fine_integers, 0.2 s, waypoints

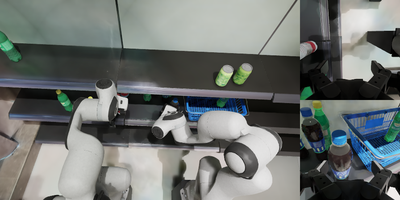R 464 -114 202, 74 -37 -56, -42 -91 5, 85. L 324 251 303, -1 0 -100, -100 -1 1, 85. Camera -137 47 1250, 54 1 -84, 5 -100 2
46430,-11363,20154,25273,-5177,13231,8464,32375,25100,30286,22236,-22096,-190,8496

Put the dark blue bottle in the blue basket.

47943,-10031,18428,25064,-5599,13496,8467,32375,25099,30285,22236,-22096,-190,8494
